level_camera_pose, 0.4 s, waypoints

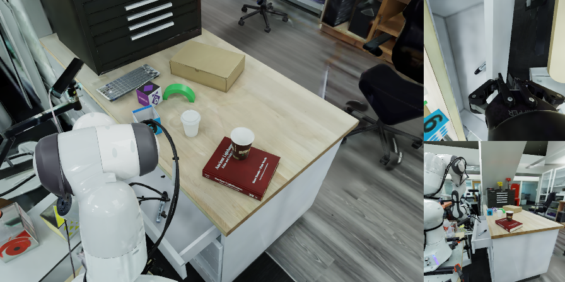R -293 1097 576, 35 88 32, -65 48 -59, 24. Camera 1017, 0 75 66, 100 0 0
R427774394535588532435548441024

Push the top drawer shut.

R438776408543582539439558445025
